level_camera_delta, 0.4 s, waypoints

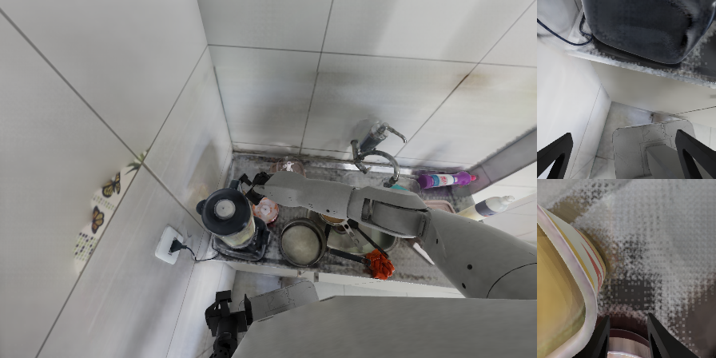R -69 868 391, -23 96 14, 62 3 78, 33. L -125 778 -19, -8 76 64, 99 -1 13, 89. Base. Head -15 61. Camera 1035, 0 87 49, 100 0 0

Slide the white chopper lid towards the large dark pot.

R507504474499466495501 L500501500500500500499 B500500500 E500500
